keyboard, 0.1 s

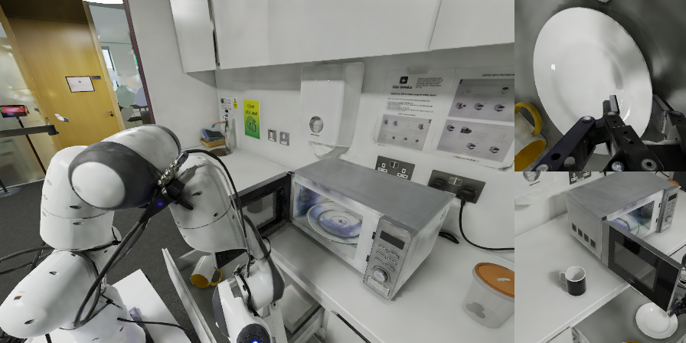R -63 762 423, -13 82 56, 19 58 -80, 37. Camera 593, -1 42 91, 100 3 0

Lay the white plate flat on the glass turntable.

> x1
